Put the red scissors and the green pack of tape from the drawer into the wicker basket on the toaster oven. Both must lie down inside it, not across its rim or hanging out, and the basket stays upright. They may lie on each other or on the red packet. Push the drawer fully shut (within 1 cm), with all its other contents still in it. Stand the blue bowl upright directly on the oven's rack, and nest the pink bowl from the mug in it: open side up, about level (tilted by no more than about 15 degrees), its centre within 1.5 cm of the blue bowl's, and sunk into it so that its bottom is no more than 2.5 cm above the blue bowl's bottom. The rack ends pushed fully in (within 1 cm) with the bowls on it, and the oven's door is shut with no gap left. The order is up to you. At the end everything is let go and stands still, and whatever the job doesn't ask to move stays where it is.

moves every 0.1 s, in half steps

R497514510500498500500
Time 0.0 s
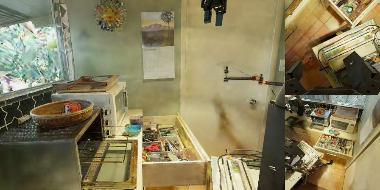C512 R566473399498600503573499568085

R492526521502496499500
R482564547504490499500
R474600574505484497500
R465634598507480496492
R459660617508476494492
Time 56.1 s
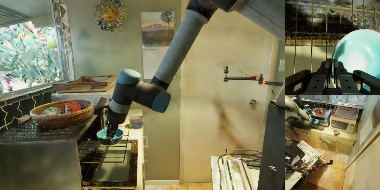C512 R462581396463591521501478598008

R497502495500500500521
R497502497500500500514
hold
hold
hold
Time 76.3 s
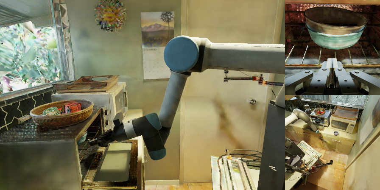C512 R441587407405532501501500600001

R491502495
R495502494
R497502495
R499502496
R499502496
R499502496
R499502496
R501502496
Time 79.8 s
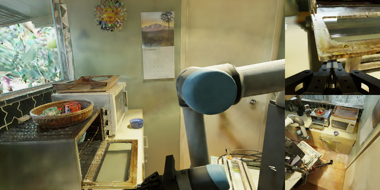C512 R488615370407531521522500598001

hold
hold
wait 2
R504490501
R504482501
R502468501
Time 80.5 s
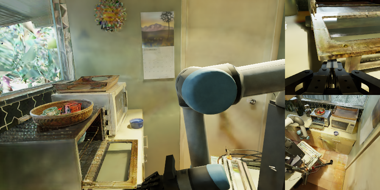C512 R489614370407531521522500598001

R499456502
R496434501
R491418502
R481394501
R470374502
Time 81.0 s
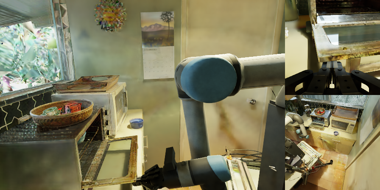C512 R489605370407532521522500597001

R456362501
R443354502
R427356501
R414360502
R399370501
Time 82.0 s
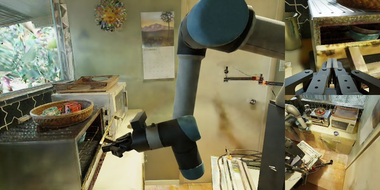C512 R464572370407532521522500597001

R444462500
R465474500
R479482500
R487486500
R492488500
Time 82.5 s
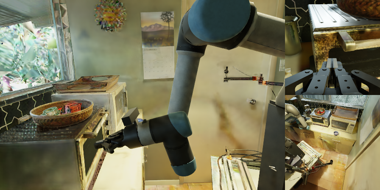C512 R459569370407531521522500597001

R494490500
R496494499
R498496499
hold
hold
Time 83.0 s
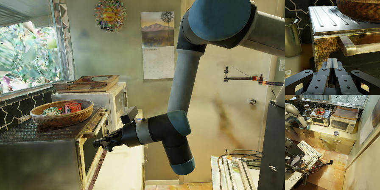C512 R458568370407531521522500597001

hold
hold
R515498498501500498514
R530494498501500498506
R561480497501500498527
R590466498502500501527
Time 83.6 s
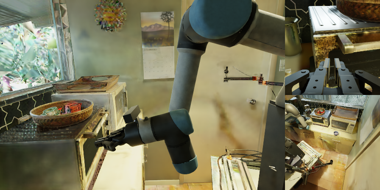C512 R461567370407531521522500597009

R606456500502500501540
R614448503502500501540
R616444503500500500540
R615444505500500500540
R602450507500500500540
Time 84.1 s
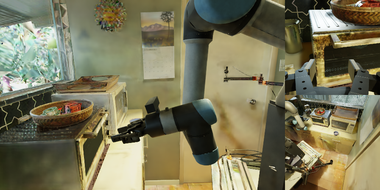C512 R478560370407531521522500597052

R588456507500500500536
R561470506500500500531
R538480505500500500521
R520490502500500500511
R510494501
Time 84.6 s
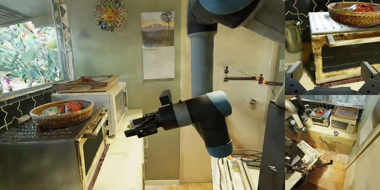C512 R486555371407531521522500597085

R506498502
hold
hold
hold
hold
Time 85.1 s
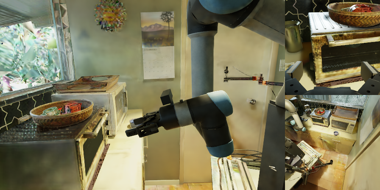C512 R487555371407531521522500597085

hold
hold
hold
hold
hold
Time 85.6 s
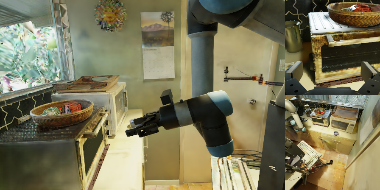C512 R487555371407531521522500597085

hold
hold
hold
hold
hold
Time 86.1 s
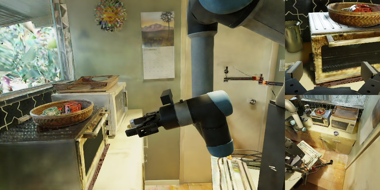C512 R487555371407531521522500597085

done
